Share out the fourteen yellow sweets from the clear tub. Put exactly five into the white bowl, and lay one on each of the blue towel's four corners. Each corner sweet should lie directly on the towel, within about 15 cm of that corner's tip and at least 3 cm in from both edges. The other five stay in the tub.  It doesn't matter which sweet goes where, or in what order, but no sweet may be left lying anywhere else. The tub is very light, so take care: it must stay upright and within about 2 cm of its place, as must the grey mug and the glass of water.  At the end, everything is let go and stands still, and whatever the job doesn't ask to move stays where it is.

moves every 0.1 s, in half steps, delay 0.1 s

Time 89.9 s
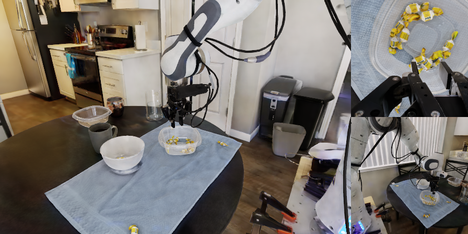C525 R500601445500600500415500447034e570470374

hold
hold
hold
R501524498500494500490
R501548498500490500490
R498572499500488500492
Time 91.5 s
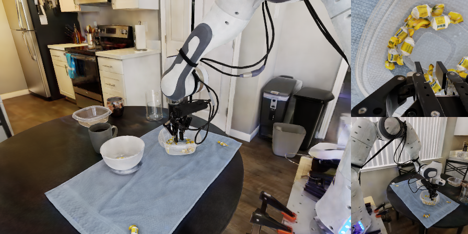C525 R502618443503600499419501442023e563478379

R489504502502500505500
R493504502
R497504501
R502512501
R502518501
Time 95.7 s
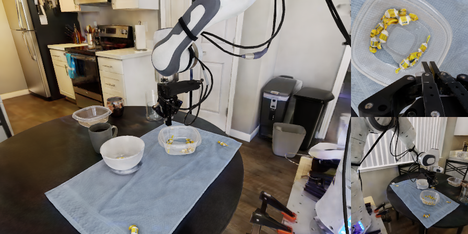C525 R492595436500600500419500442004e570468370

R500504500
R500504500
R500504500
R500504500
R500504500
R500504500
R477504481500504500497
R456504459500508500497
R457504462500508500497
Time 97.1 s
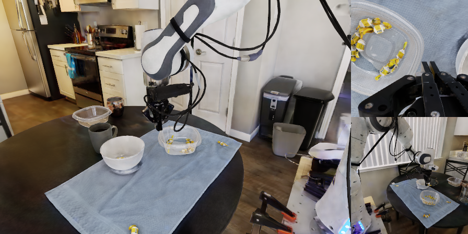C525 R482596425500600500415500447004e566469367

R417504438498510499497
R433504457498510499497
R433504457500510500497
R431504456500510500497
R424502447497510501497
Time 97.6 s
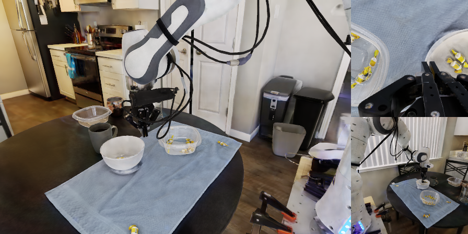C525 R470596413500600501413501451004e561472364

R434502455497508501497
R433504453498508499497
R430504449498510499497
R421504444498510499497
R432504454498508499497
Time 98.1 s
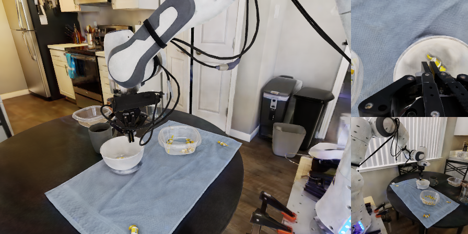C525 R459595403500600501410501456004e557475361

R431506452498508499497
R429506451498510499497
R421506444497510501497
R432506454497508501497
R431506452497508501497
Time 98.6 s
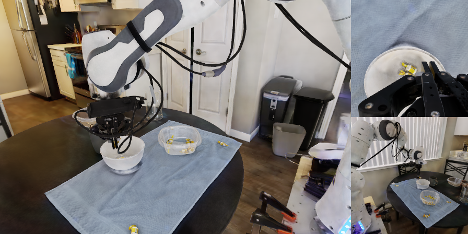C525 R448595393500600501408500460004e551479358

R428506449498510499497
R420506441498510499497
R431508452498508499497
R429518451498508499497
R429526451498510499497
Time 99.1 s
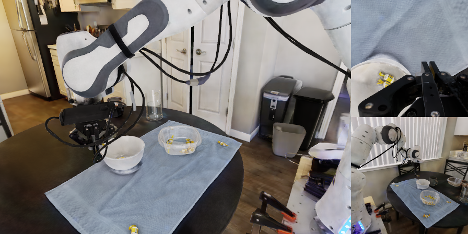C525 R437595383500600501406501465004e545486355

R422532446497510501497
R434528455497508501497
R439544459497510501497
R443560463497510501497
R443572463496512500497
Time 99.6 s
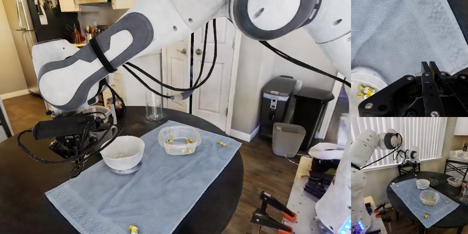C525 R427600374500600501405501469004e539495352

R451584471496512500497
R459582478496512500497
R467574485496512500497
R472554489495510502497
R475542493495506502497
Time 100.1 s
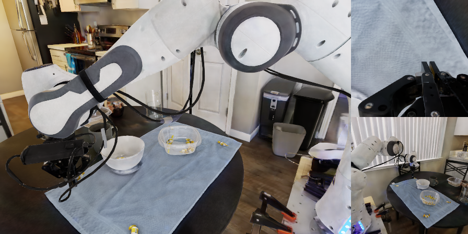C525 R423614369501600502403502475004e534507351

R479534494495504502497
R481532495495504502497
R485530494495504502497
R488528493495504502497
R488526493494504504497
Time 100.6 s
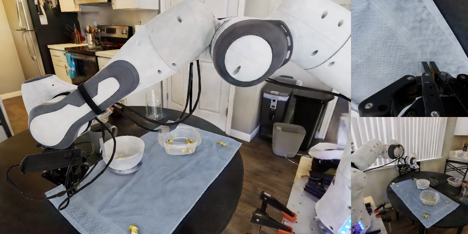C525 R421619369502600502403502476004e532512351

R487526495494504504497
R485524494496504505497
R483520494496502505530
R483516494495502507530
R482512495495502507528
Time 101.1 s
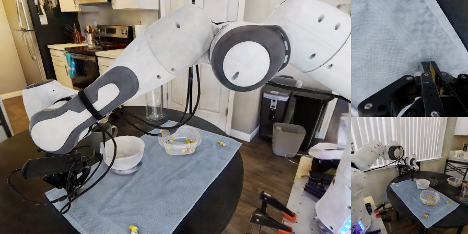C525 R422622369503600502403503476011e531514351

R484510496495502507517
R484510496496502505508
R486510497496502505500
R487508495494502504500
R491506496494502504500
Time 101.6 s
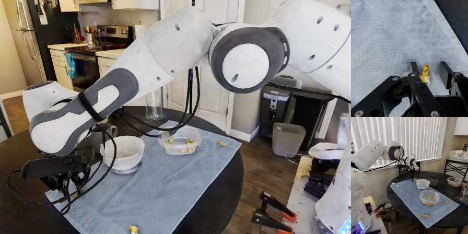C525 R421623369501600502403502476034e531515351

R493504497
hold
hold
hold
hold
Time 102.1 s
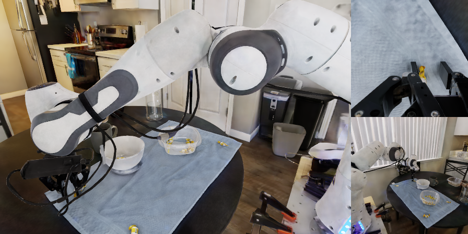C525 R419624369500600500402500478034e531516352

hold
hold
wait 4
R504484500
R504470501
R507440503501502498500
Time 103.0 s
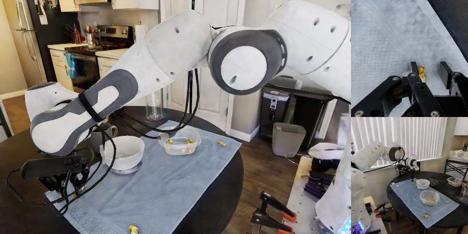C525 R419624368499600500403499477034e531515352

R510412506500504500500
R531384520500508500500
R555366534501512498500
R581384551500514496500
R598408557500514496500
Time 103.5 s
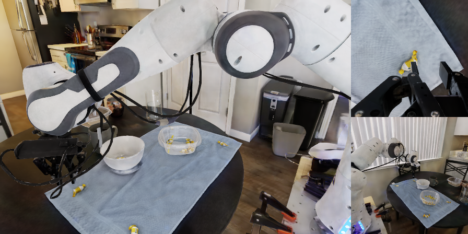C525 R417609372495600500402495479034e534508353

R608432559500514496500
R589460541500510496500
R587474542501508498500
R587484546502508501500
R592488557501510503500
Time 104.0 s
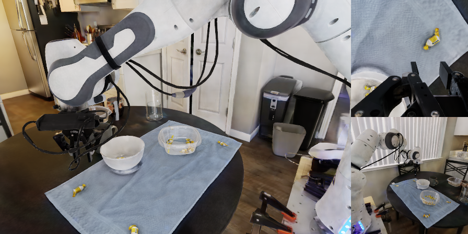C525 R429599382496600499401496486034e541492356

R577486545501508503500
R580484548499508502500
R582482549501508503500
R587484557501508503500
R573484543501506503500
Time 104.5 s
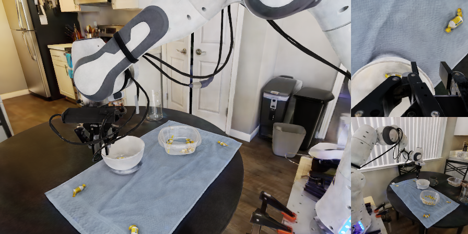C525 R439599392495600500401495491034e546485358

R575484544501506503500
R578484547500508504500
R586486555500508504500
R571486543501506503500
R574484546501506503500
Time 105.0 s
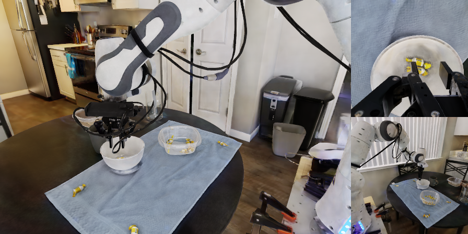C525 R450600403493600500400493495034e552480361

R574484546500508504500
R582484555500508504500
R570484542500506504500
R571484544500508504500
R573484545500508504500
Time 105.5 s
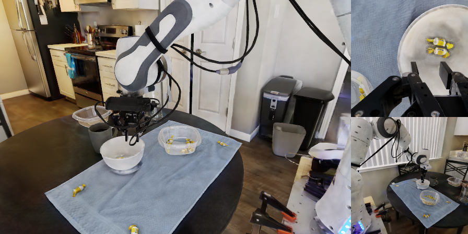C525 R461599413492600500400492499034e557476364

R580484553500508504500
R566484540501506503500
R569484544501506503500
R568484546500508504500
R576486553502508505500
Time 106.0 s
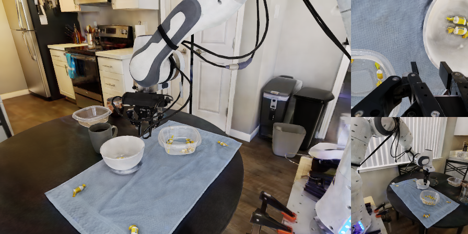C525 R471599423491600500400491503034e561473366

R563486542500506504500
R567486543500506504500
R568486546500508504500
R576488553502508505500
R562488539502506505500
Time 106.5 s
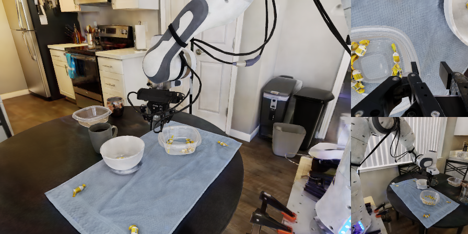C525 R481600434489599501401489508034e565471369

R561490536500506504500
R556492532500508504500
R554492534501508503500
R551492530503506503500
R541492522
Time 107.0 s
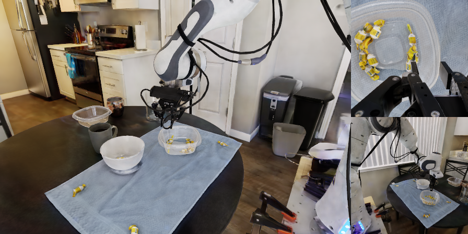C525 R490601442487599501402487512034e568471372

R535492516501504503500
R532490512501504503500
R528490511501506503500
R528490511501506503500
R526492510503504503500
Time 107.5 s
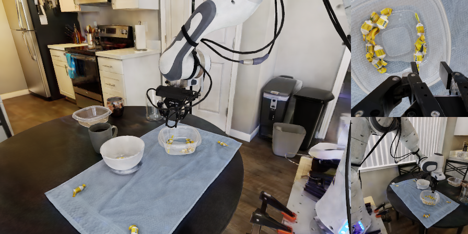C525 R495602446486599501402486515034e569471374

R526492510503504503500
R524492509
R522490504
R516488502
R513488499
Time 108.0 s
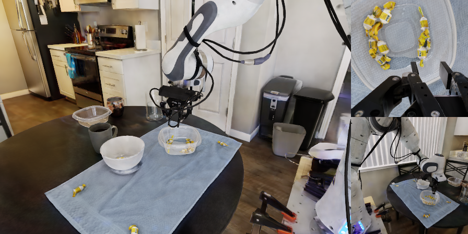C525 R497602448485599502402485516034e570470374

R511488498
R511488498
R511488498
R512488496
R510490495
R506492496
R501496496
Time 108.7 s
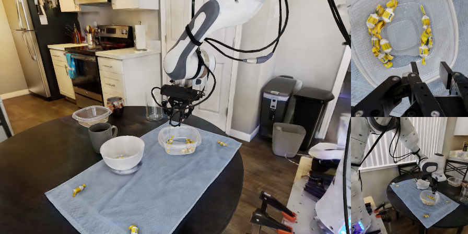C525 R498601448485599503403485517034e571469374

hold
hold
R497504501
R497504501
R499504504
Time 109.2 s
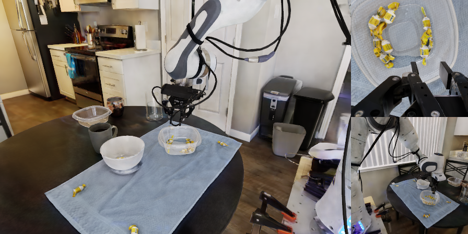C525 R499600448485599503403484517034e571469373

R499504504
R499504504
R499504502
R497504501
R492528505
R486552508
R481574510
R474588511
R472582513
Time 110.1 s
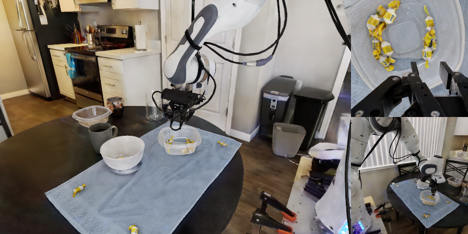C525 R499606448485599503403485517034e569471375

R469570514
R476552508
R484536502
R487520501
R489510502
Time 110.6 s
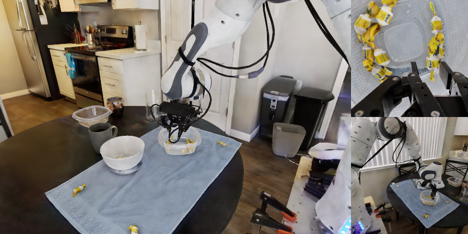C525 R497618448486599504402486517034e563478378

R489502502
R489502502
R489502502
R489502502
R490502503
R494502504
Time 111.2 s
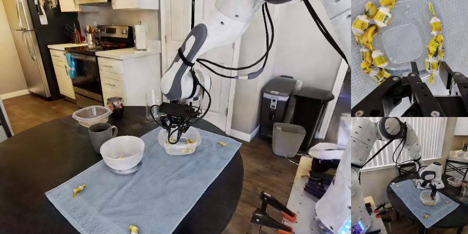C525 R496618448485599504403485517034e563478379

R495512502
R496518500
R496522500
R496524500
R498522499
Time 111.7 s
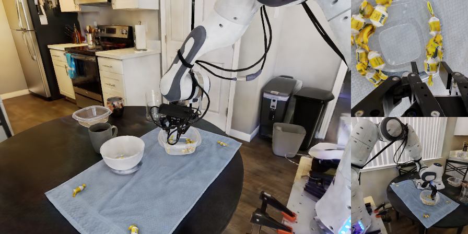C525 R496620449485599503403485517034e562480380

R501520496
R504514495
R507514492
R504510495
R500504500
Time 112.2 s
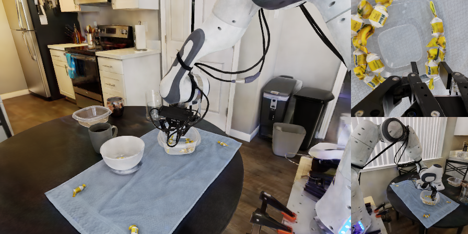C525 R495622449484599503403484517034e562481381

R500506500500502500467
R500506500500502500467
R503506499500500500470
R507508498499500497480
R508508497499500497487
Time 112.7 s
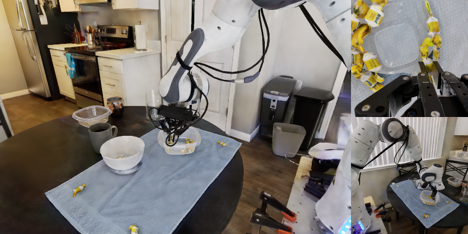C525 R494621449483599503403483517013e562481381

R508508497499500497487
R510494495499500497488
R513482494
R519456490
R524432488
R532394483497500490490
R537362476497500486490
R514356458496502481490
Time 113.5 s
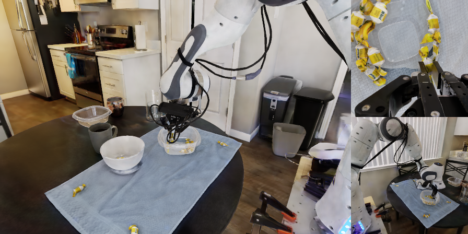C525 R496617450485599502403485516013e563478380

R491364439497502480490
R483400440496502481490
R484434453498502484490
R493460474499504487490
R499472487501504487490
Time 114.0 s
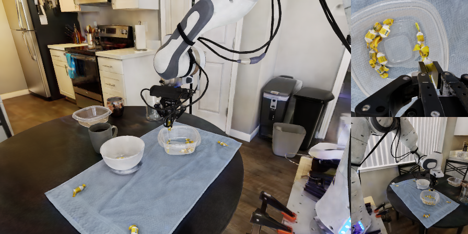C525 R492600442493600500401494515013e567471371

R498472493502504488490
R494472493502504488490
R493474495502504490490
R496478499501504492490
R501482503502504494490
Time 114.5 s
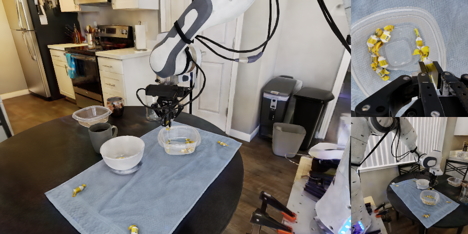C525 R491598439497600499401497516013e566471370

R505482504502504494490
R505482504502502494490
R504482501502502494490
R502482501
R501486498
